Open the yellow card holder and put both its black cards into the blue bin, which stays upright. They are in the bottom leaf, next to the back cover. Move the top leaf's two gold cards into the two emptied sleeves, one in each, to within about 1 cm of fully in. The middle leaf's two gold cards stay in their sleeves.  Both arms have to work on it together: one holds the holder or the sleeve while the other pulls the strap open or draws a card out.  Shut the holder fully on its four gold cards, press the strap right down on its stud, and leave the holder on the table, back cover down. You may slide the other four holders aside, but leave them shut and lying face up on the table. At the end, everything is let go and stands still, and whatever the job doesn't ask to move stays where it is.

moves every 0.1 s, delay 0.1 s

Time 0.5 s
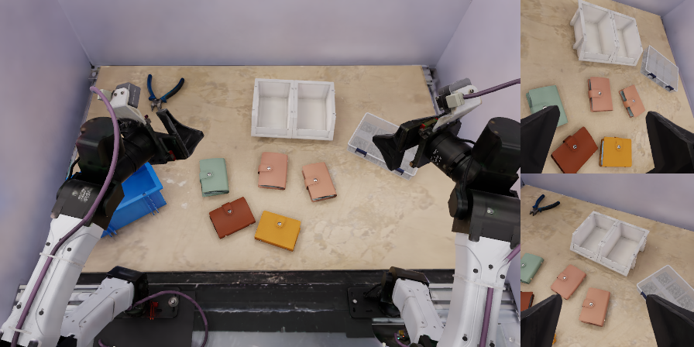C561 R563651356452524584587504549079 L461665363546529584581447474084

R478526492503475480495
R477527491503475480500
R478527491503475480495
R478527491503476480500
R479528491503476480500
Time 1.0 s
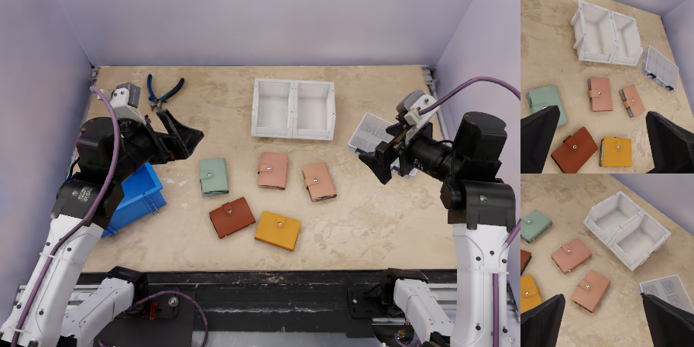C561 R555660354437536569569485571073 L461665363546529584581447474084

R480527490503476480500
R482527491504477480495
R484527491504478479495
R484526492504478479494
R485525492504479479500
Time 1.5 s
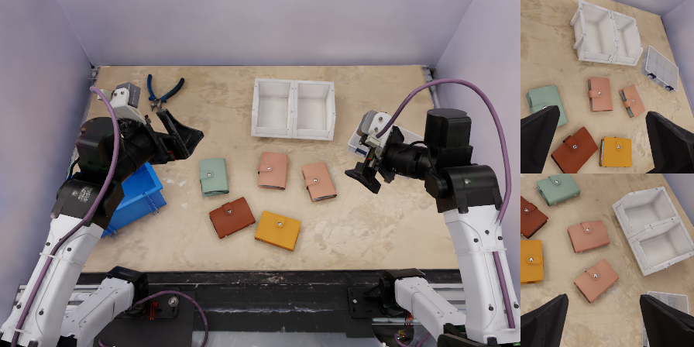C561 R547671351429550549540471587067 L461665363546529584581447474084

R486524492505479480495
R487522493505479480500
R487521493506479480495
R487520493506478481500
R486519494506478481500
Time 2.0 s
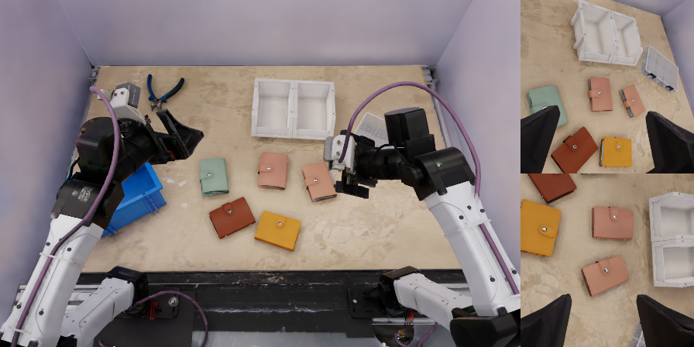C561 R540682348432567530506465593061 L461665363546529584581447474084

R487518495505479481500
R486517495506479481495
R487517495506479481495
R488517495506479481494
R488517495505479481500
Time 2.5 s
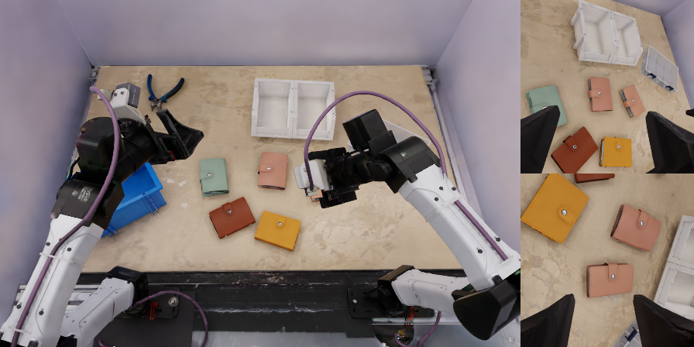C561 R533692346443581514472464589055 L461665363546529584581447474084

R488517496505479481495
R488517496505478482500
R488517496505478482495
R488517495505478482500
R488516495504478481500
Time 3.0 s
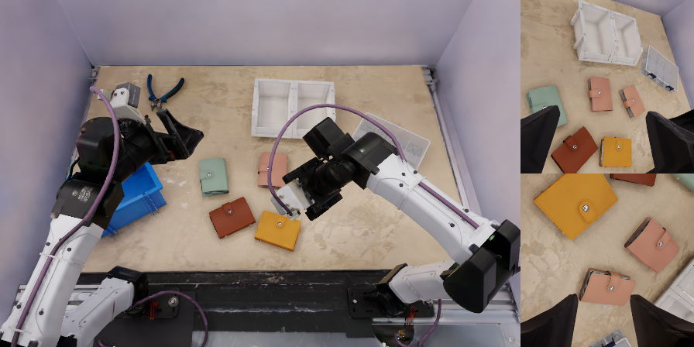C561 R527701344460592504441472576048 L461665363546529584581447474084

R488517495504478481500
R489516496504478481495
R489517496504478481495
R490517496504478481494
R491517496504478481500
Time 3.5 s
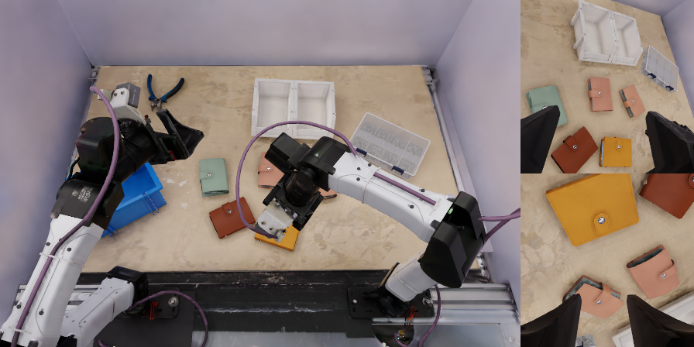C561 R520710342482598498418486556043 L461665363546529584581447474084

R493521496503480482500
R495523497503482483500
R499516498502487488500
R501515500502492492500
R502513501501496497500
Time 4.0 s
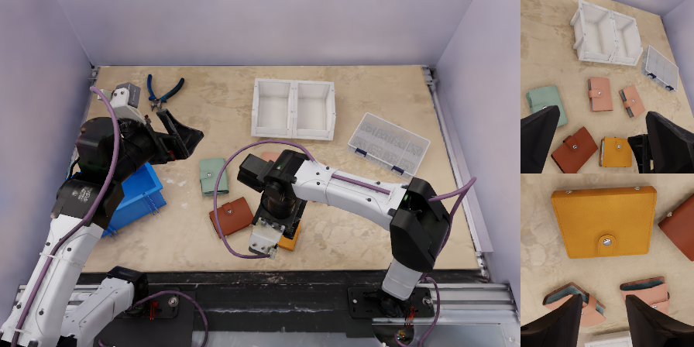C561 R516720341500600499407501536041 L461665363546529584581447474084

R503516500501497498500
R504519497500498497500
R503517497499498497500
R502514498499498498500
R503512497
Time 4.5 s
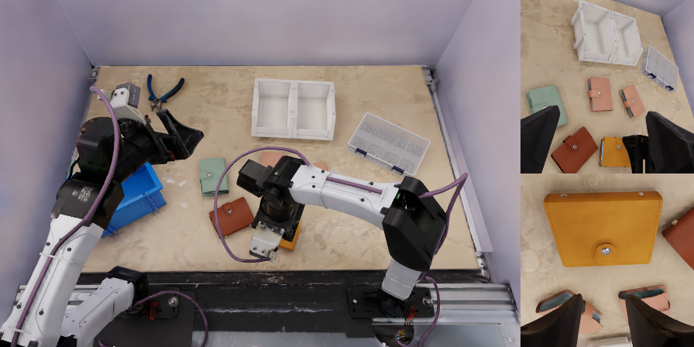C561 R516725341500600500406500535040 L461665363546529584581447474084

R504512496499498498500
R504512496499499497500
R504511497499499497500
R504509497499499497500
R505506496499499497500
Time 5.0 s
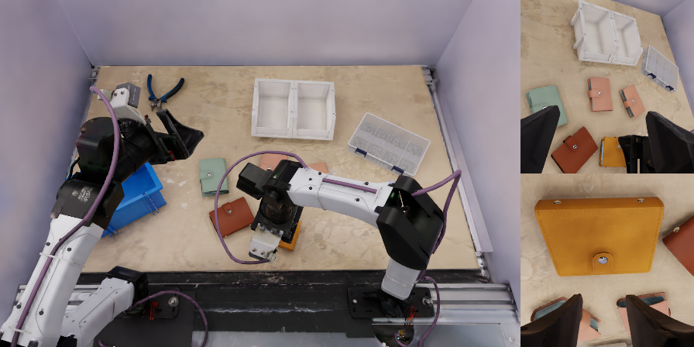C561 R515729342500600501406500535041 L461665363546529584581447474084

R505503496499499497500
R506503495499499497500
R506503495499499497500
R507502495499499497500
R506501496499499497500
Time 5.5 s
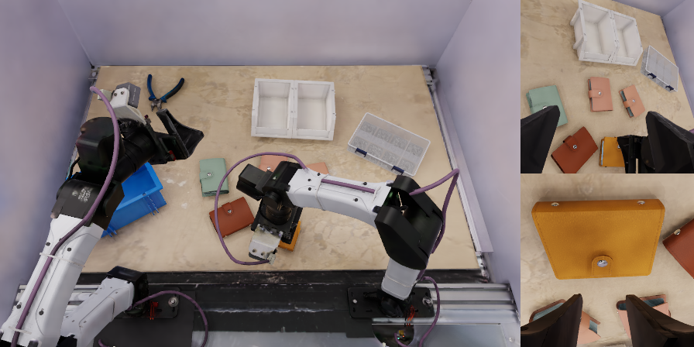C561 R515730342500600501406500534041 L461665363546529584581447474084

R505500497
R504500497
R503500497
R502500498
hold
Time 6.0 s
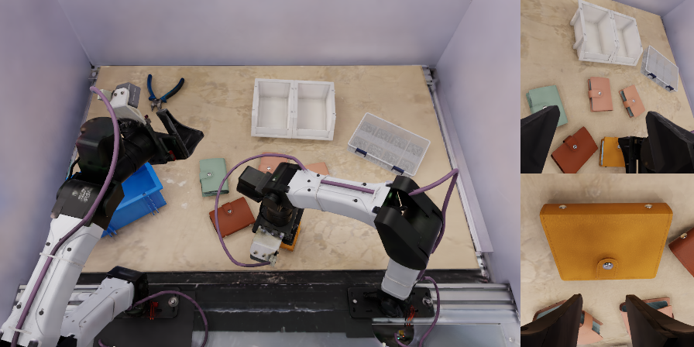C561 R516730341502600500406502534041 L461665363546529584581447474084

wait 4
R499503501
R498505501
R498507501
R496509501
R495511502
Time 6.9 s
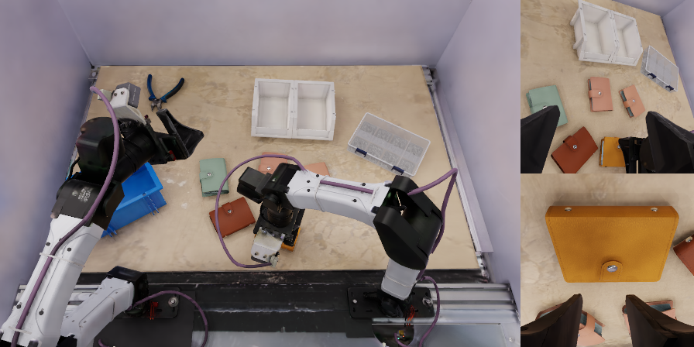C561 R517731340503600499406503534041 L461665363546529584581447474084

R493510502
R493510502
R492510502
R493509502
R494509502
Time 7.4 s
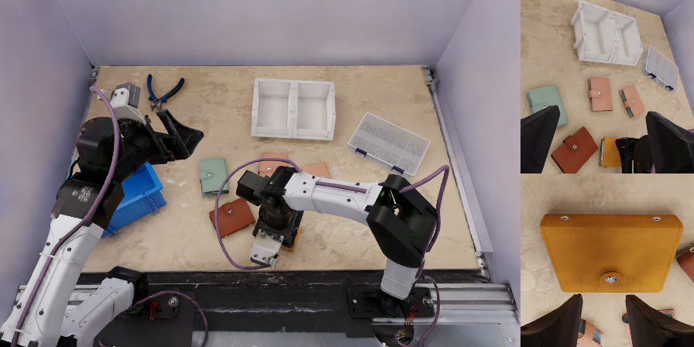C561 R517734340504600499406504533040 L461665363546529584581447474084

R495509502
R495509502
R495510502
R494510503
R495510502
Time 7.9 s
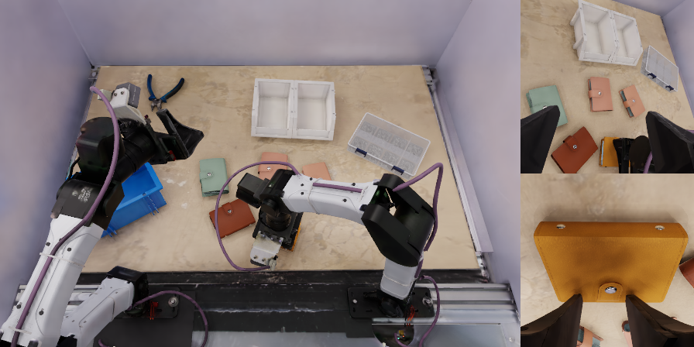C561 R517737340504600499406504533040 L461665363546529584581447474084

R500500500500500500500
R500500500
R500499500
R499498501
R499497500
R499496500
R499495500
R499494500
R499495500
R497495501500500501491
R496495501500500501491
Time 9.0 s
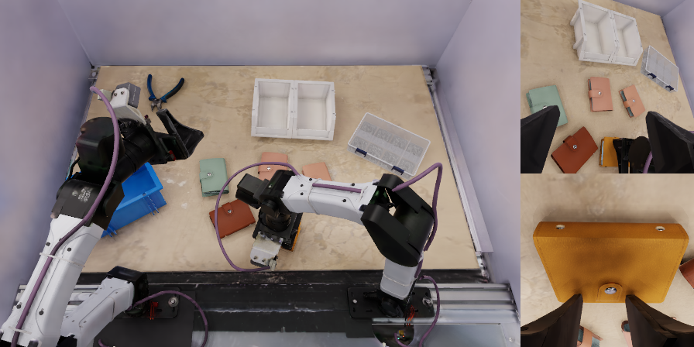C561 R517737340504600500406504533039 L461665363546529584581447474084

R495495501500500501488
R493495502501500501494
R493495502501500501470
R493495502500500501473
R494496502500501501481
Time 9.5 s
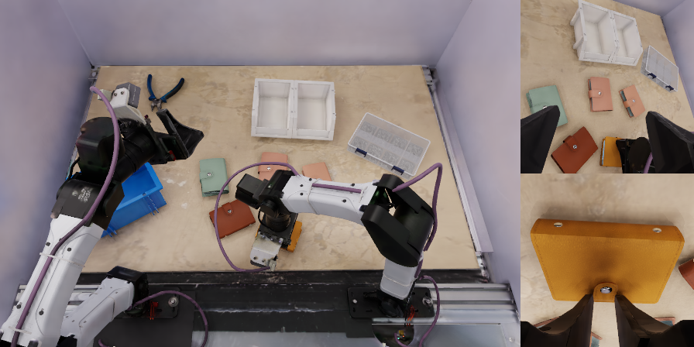C561 R516736340505600500405505532020 L461665363546529584581447474084

R494496503500501502481
R494496503501501502481
R494496503
R495496503
R495497503
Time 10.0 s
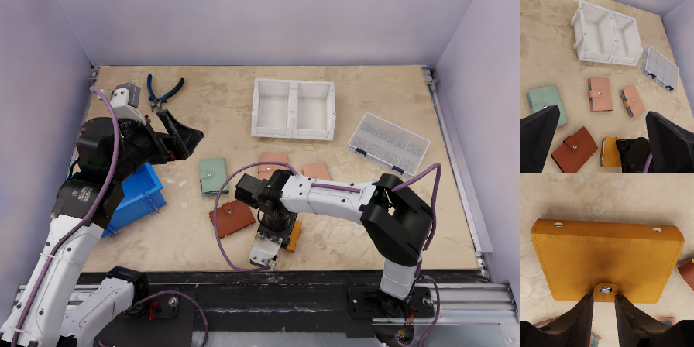C561 R516736340505600500405505532020 L461665363546529584581447474084

R497498502
hold
hold
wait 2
R502498500500503500490 L508513498494503499489
R504495500500505500490 L517526497488507498489
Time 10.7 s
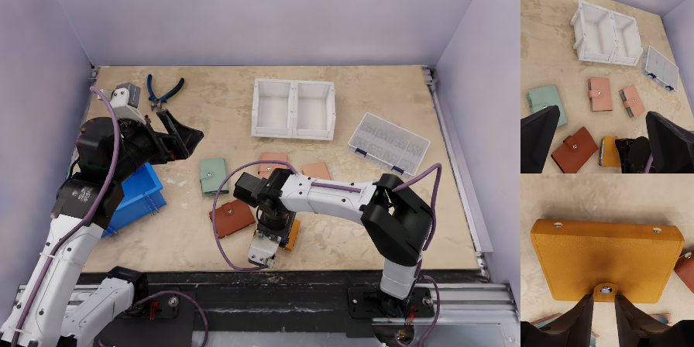C561 R515735341504600500406504533020 L461665363546529584581447474083

R505495500500505500490 L518528497487507497492
R511495499500510500490 L523536494484510496489
R516496499500515500490 L526540492481511495489
R516496498500515500490 L523533491484510495492
R522496498500518500490 L526532490483511495488
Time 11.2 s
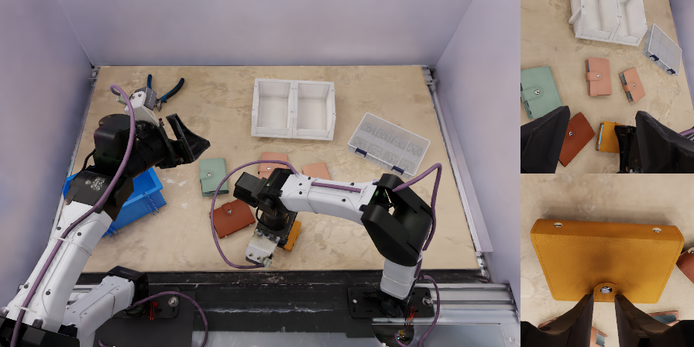C561 R516735340504600500409504541020 L466676364552541575579443477064

R526496497500520500490 L527534490482511494489
R524496497500517501490 L524529491484510495492
R523495497500519501490 L525534490482510494489
R523496497500520501490 L527533489482511494489
R520497496500517501490 L524527490485510494492
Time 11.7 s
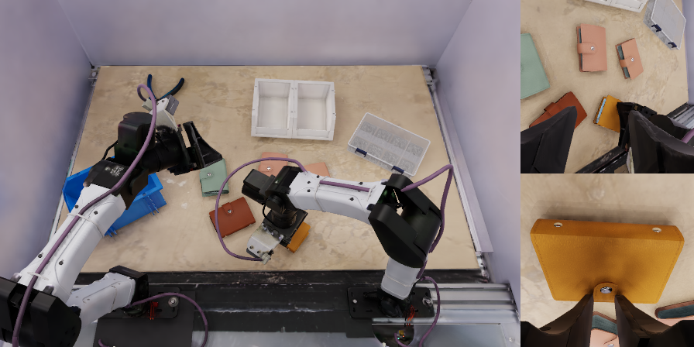C561 R522735340505600499419504558020 L473688362560552561574436482047

R522497496500519501490 L526530490484511494488
R522497496500520501490 L527530491484511493489
R520497496500517501490 L525523492487510493492
R521498496500519502490 L527528491485510492489
R522498495500520502490 L528528490484511492489
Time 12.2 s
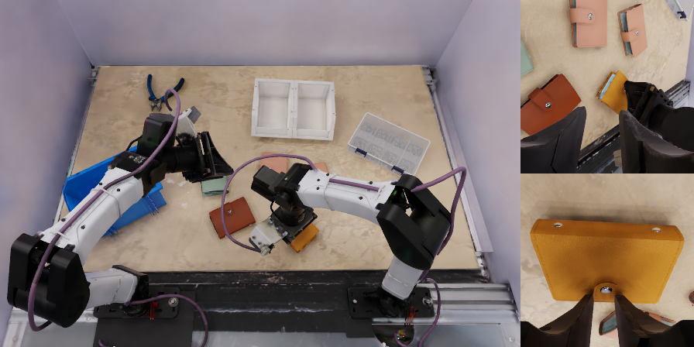C561 R529735340505600498433505574020 L481701360567561542571430488031

R519498496500517502490 L525522492487510492492
R519498496500518502490 L526526491485511493489
R519498496500519502490 L528525490484511492489
R518499495500517502490 L525519491487510492492
R520499496500519502490 L529519492485511492493
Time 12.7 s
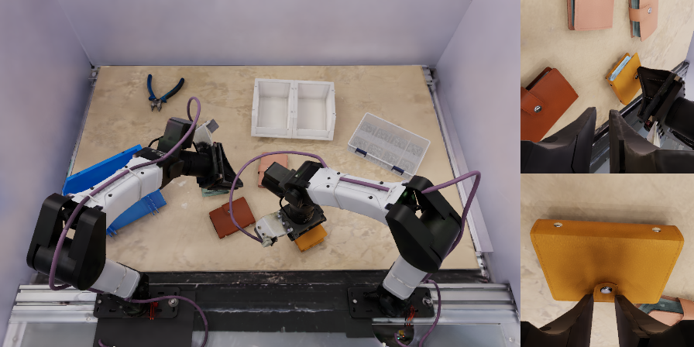C561 R535734339505600498450505587020 L488715358573565523567426496012

R520499495500520502490 L533514494485511490494
R517500495500517502490 L530506497488509491500
R517500495500517502490 L536505496492512492496
R517499495500518502490 L540500496496515493500
R516499496501517502490 L542498498499517493500
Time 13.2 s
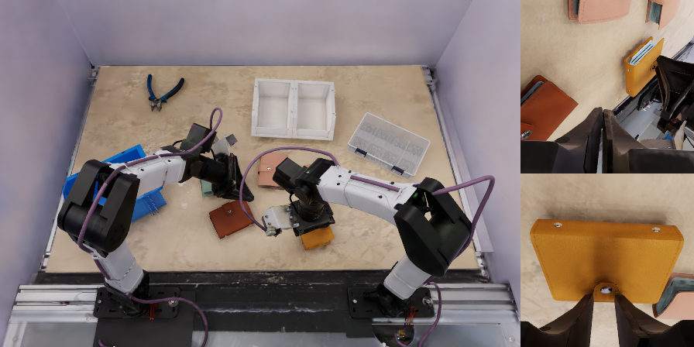C561 R541734338505600497469504595020 L497726355576565503565424502000

R516500496501517502490 L545501496499518494500
R515501495500515502490 L544502493500519495500
R514502495500514502490 L543500492500519496500
R510504496500510502490 L544501490499521497500
R505506496501506503490 L542502488498521497500
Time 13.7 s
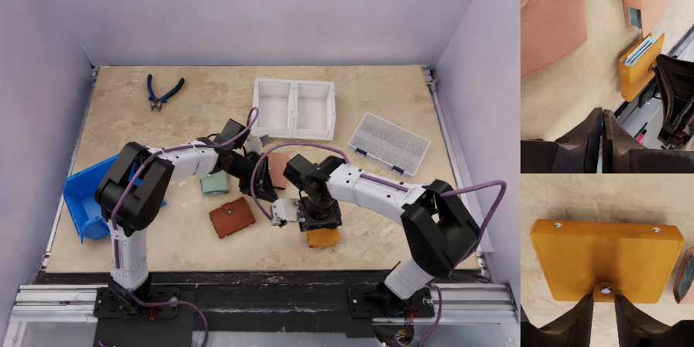C561 R546734338505600496487504599020 L514729355577563489562423490000

R502507497501503503490 L538503488498520498500
R502506497501502503490 L526501487497515498500
R501503498501502503490 L520500487497513498500
R501502498501501503490 L517498488496512498500
R501501498 L519497491497511498500
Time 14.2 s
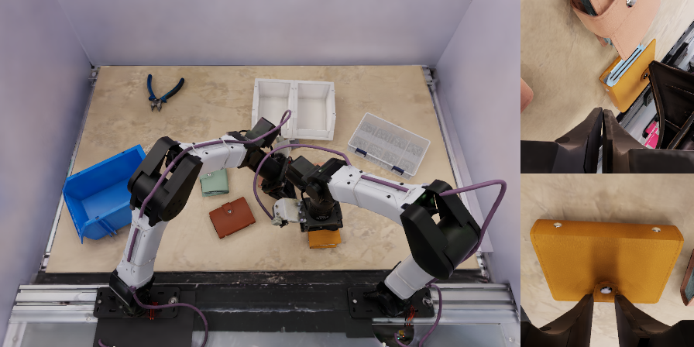C561 R547736337505600497490504599020 L526733354573564476560423479000

R502501498 L518497489497511498500
R502501497 L514497488496510498500
R502501497 L512496489496509498500
L511496491496508498500
L510496490496508498500
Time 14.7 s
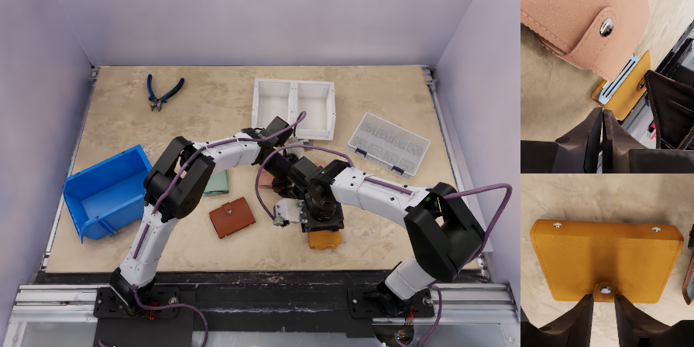C561 R548736337503600497491503600020 L532734353571564470558423473000

L511495490496508498500
L509495490496507498500
L506494490496506497500
L503494491496505497500
L503493491496504497500
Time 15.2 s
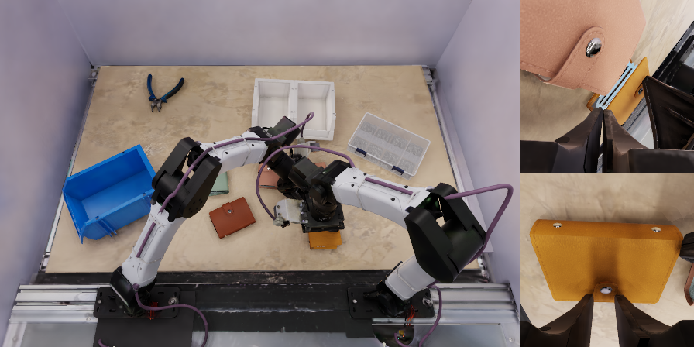C561 R548736337502600497491503600020 L534735353569564467558424471000

L503493492496504497500
L503493492496503497500
L503494493497503498500
L502496495498502498500
L501497497
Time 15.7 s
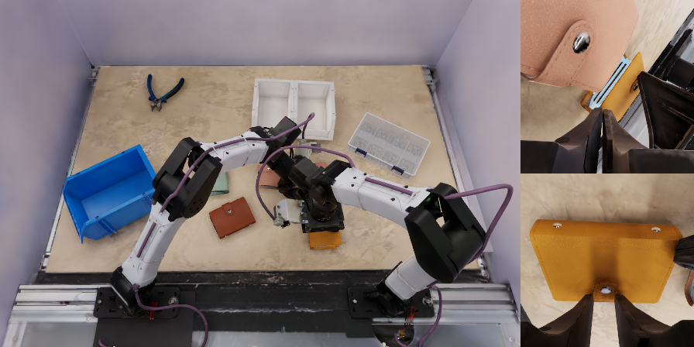C561 R548736337502600497491503600020 L535734351569562464555422472000

hold
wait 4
L500502500
L501503499
L501504498501499501500
L502505497
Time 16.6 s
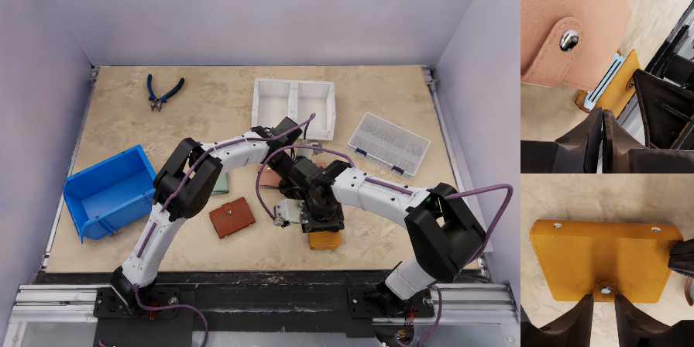C561 R548736337502600497491503600020 L535733351570561462554421472000

L501505496
L500505497
L499505498499498502500
L499504499499498502500
L498504499499498502500
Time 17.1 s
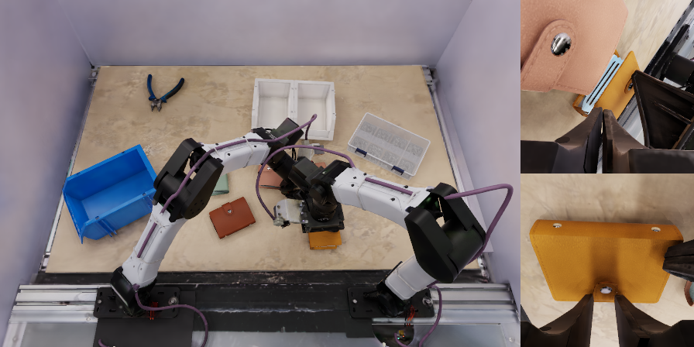C561 R548736337502600497491503600020 L536734350570561462553421471000

L498504499500498502500
L499503499
hold
hold
hold
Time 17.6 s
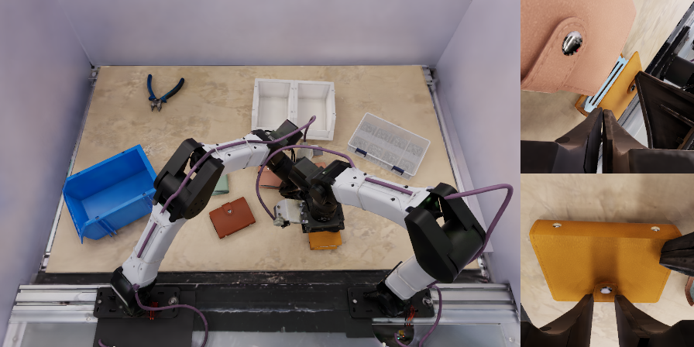C561 R548736337502600497491504600020 L536735349570561462555420473000

hold
R500499501499500506490 L499501501
R500497501499500513490 L499502501
R500496500499500519490 L499502501
R499495500500499522490 L498501501
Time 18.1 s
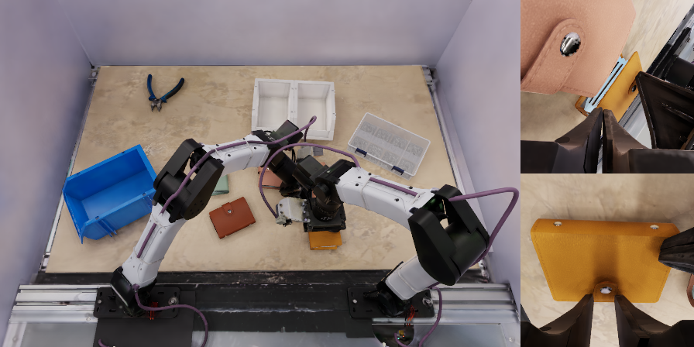C561 R548736336496600496493504600020 L536735349570561463555421472000

R498495501500498522490 L498502500
R497497501500497522490 L497502500
R497498501500496522490 L497502500
R497498501500496523490 L497502500
R497498501500496523490 L497502500
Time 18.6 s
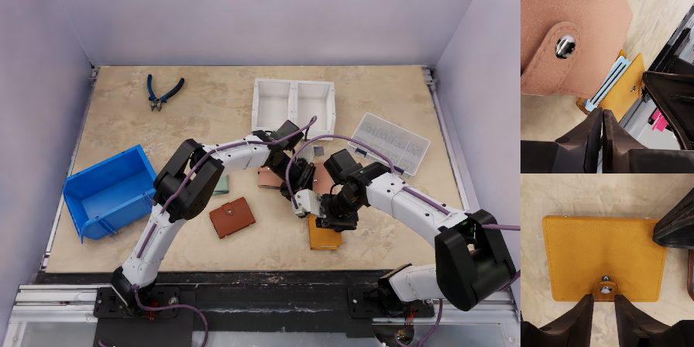C561 R549734336469595496495503600020 L536735350570561464554421472000

R498499501501496523490 L497502500
R498499502501496523490 L497501500
R498499501501496524490 L497502500
R498498501501496524490 L498501499
R497498501501496525490 L498501499
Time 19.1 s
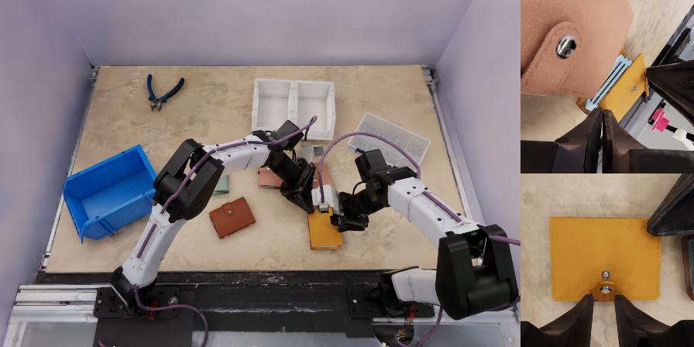C561 R550733336444583496495502600019 L536735350570561464554421471000

R496498501501496518490 L499501499
R494500500501496512490
R493500500501496507490
R493500500501496505490
R494500500501497505490
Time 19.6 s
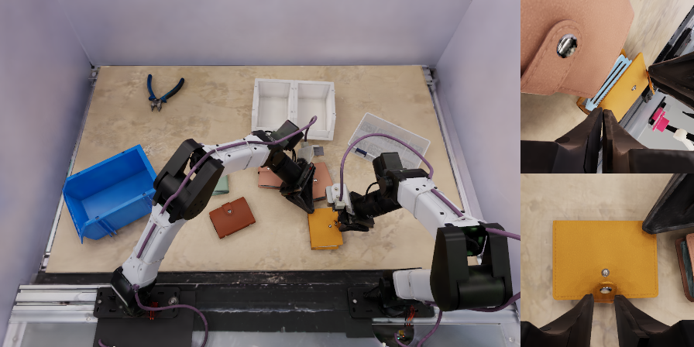C561 R550733337433574496494500600019 L536735349570562464555421471000

R494501500501497505490
R494500500500497505490
R494500499500498504490
R494499499500499503490
R495497499500500503490
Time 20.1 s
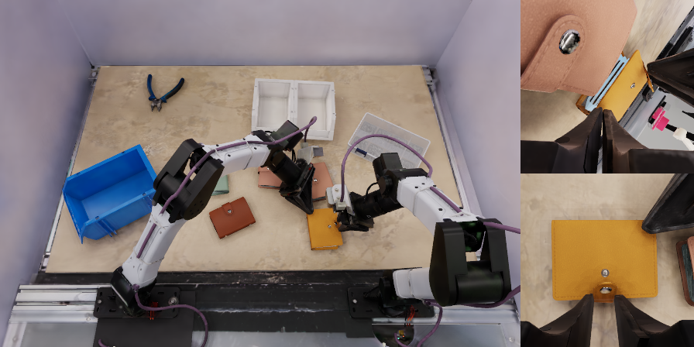C561 R550733337432573495492500600019 L536735349569562463555422472000

R496497500
R497497500
R497497500
R497497500
R497497500
R497497501
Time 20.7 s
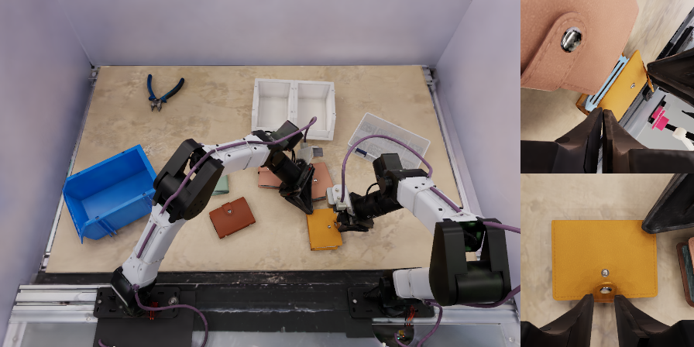C561 R550734337431572495492500600019 L535735349569562463555422472000

R497497501
R497497501
R500498501
R502498501 L502500501
R503498501500500501520 L502500501
R503499501501499500520 L502500502
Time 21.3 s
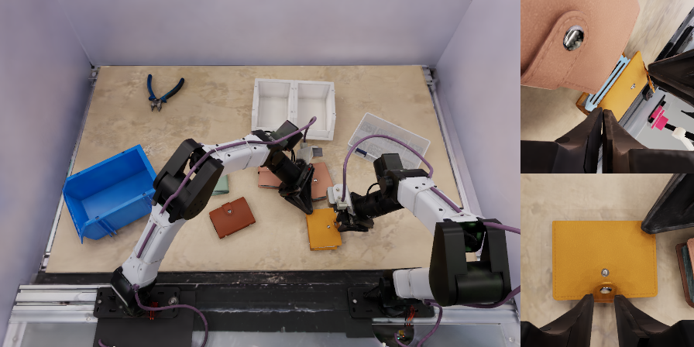C561 R550733336430571495493500600019 L535735349569562463556422472000

R503500501501499499518 L502500502
R507503500500499496500 L502500502
R520496500499500494500 L502500502
R532488501499500492500 L501500502
R533487502493505492500 L501500502
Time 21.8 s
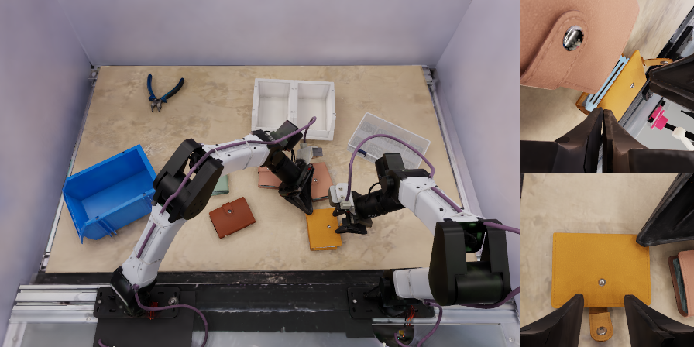C561 R549730338425566496492496600038 L535735349569562463555422472000

R526491500487508492500 L502500502
R517500492479511492500 L502500501
R514505490475515492500 L502500502
R514504493474519492500 L501500502
R514504495473520491500 L501500502
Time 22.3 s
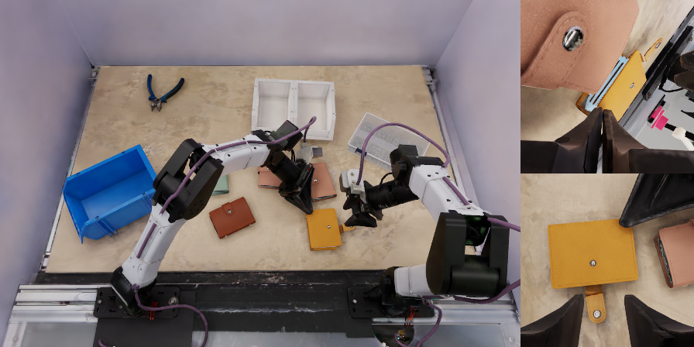C561 R553726340425566498502506600038 L535735349569562463555421472000

R514504497473521491500
R514504497472521491500
R514504497472522491500
R514504498472522491500
R514504498472522491500
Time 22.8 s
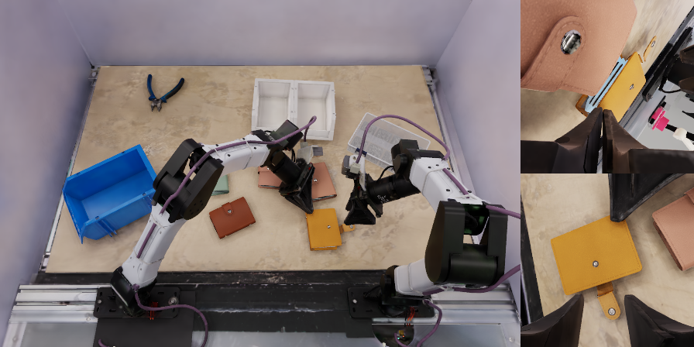C561 R554725341424565498523531592038 L536735349570562463555421472000

R514504498472522491500
R514504498473522491495
R514505498473521491495
R513505498473521491500
R513505499472521491500
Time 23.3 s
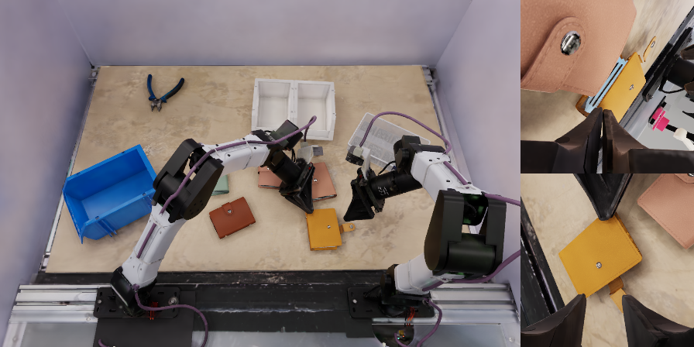C561 R554724342424565498543552574034 L536735350570562463555421472000

R513505499472521491500
R513505500473521491500
R513506499473521490500
R512506498473521490500
R512507499473520490500
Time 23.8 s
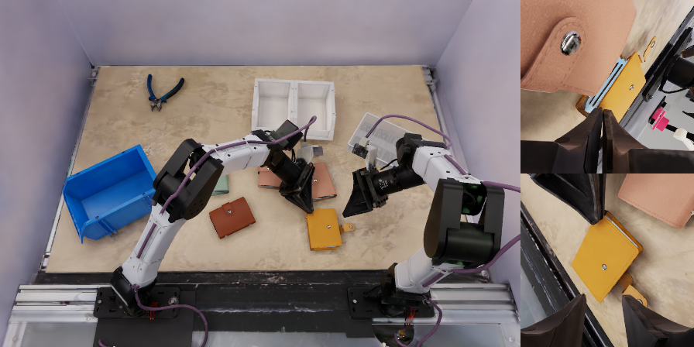C561 R554724343423564499556569546033 L536735350570562463555421472000

R513508500473520490500
R513509501473520490500
R513509501473520490500
R509514502479515491500
R506519503485510493500
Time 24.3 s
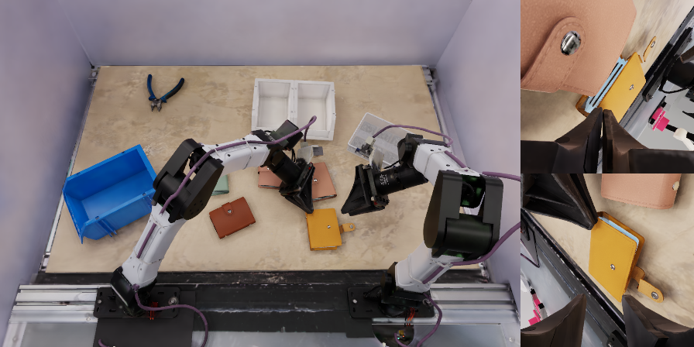C561 R554723344422563498562577513033 L536735350570562464555421472000

R504522504490505494500
R502522502493503495500
R501520500494501496500
R501518498494501496500
R500518498494500497500
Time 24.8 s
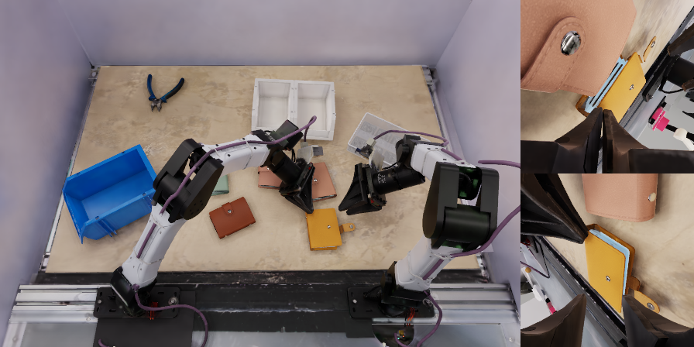C561 R553727347422562500562578504033 L536735350570562464555421472000

R500518497494500497500
R500518496494500497500
R502515495495500496500
R503513495495500495500
R505511495495500494500
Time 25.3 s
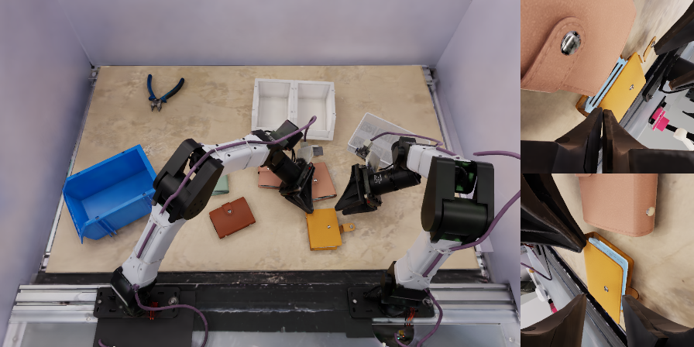C561 R551730348420559500559580504033 L536735350570562464555421472000

R505511494494500494500
R505511493494500494500
R505511493494500494500
R505510493494499494500
R506509494496499494500
